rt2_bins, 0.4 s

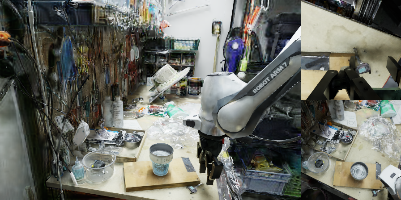R 400 -32 55, 1 1 -100, -73 68 0, 55. Camera 209 528 506, 57 -75 -32, -79 -61 2

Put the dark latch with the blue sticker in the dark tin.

0 128 128 128 128 128 128 101
